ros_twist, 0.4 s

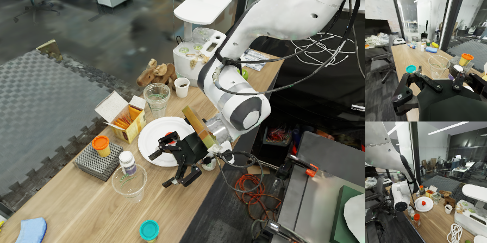R 529 183 135, 50 80 -34, 85 -52 2, 83. Camera 295 430 723, 34 -56 -75, -86 -52 0

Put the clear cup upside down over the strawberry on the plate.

twist: {linear: {x: 0.026, y: 0.003, z: -0.103}, angular: {x: 0.16, y: -0.05, z: -0.61}}
gripper: {position: 0.083}
